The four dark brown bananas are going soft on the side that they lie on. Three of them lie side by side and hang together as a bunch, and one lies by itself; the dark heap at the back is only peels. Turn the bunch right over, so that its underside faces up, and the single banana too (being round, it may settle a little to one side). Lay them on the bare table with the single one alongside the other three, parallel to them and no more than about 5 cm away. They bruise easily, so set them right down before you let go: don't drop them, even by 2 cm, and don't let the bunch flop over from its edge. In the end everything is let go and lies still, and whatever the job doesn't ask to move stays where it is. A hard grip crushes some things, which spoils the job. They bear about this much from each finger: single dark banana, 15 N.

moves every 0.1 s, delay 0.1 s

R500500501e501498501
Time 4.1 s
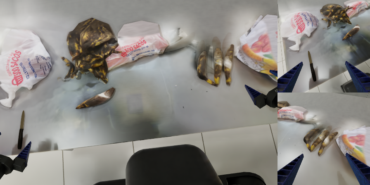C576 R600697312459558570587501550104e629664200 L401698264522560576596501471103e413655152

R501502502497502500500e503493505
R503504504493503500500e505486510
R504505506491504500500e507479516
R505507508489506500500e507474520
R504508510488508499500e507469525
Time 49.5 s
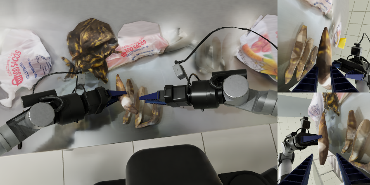C576 R502699294408537509538593502058e620647260 L488706301581544538537410525026e389650231

R497501500500501501500 L502499501503504498500
R497502500 L502499501503504498500
R497502499499500501500 L502499501503503498500
R498502499 L502499500503503498500e502498505
R499502500 L502499500502502498500e502494506
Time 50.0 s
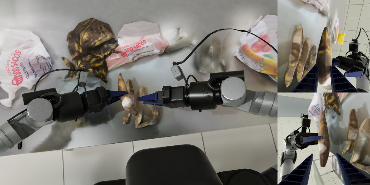C576 R500700294407536509536593501058e620649261 L489706301585540535536408517026e389653232

R499501501 L501500501502502499500
R498502501500500501500 L502499501502503499500
R497502500 L503499500502503499500
R498502500 L503499500502503499500
R498502500 L503499500502503498500
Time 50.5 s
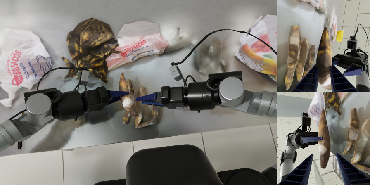C576 R499701294407535509535594501058e620650262 L490706301588537532535407512026e390653234

R498502500 L502499501502503498500
Le502498503
Le501495502
hold
hold
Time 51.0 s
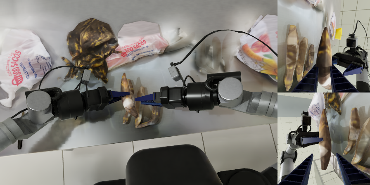C576 R498701294407535509535594501058e619651262 L491706301589535530534406509026e390654235

L500498501
hold
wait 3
R495502499500500501495
R491504499499500500495
R491504499499500500495
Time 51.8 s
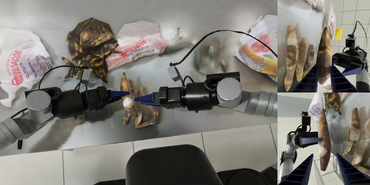C576 R497702293407535509535594500055e618652263 L491705301589535530534406509026e391654235

R492503500500500500495
R493504499500500499495
R494503499499500499495
R494502499500499500495
R494502500
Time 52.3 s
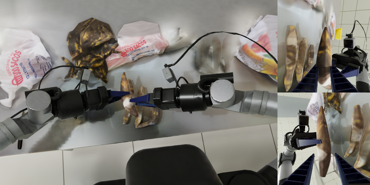C576 R493703293407536509536593500051e616652266 L491705301589535530534406509026e391654235

R495502501
R496502501
R496502501
R495502500
R495502500
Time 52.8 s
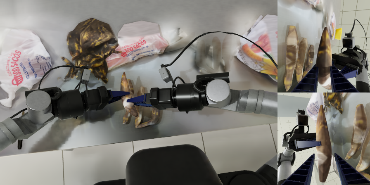C576 R491704293407536509536593500049e614654268 L491705301589535530534406509026e391654235

R496502500
R496501501
R496501501
R496502500
R496502500
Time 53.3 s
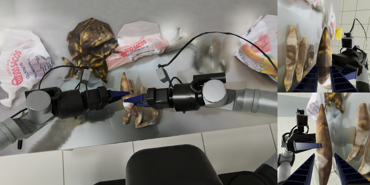C576 R489705294407536508536593500049e613654270 L491705301589535530534406509026e391654235

R496501500
R498501501500500500495
R499501500500500500507
hold
R500500499500500500507
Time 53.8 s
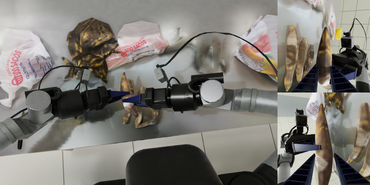C576 R487706294407536509536593500047e612655271 L491705301589535530534406509026e391654235

hold
hold
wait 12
R500500500500500500506
hold
hold
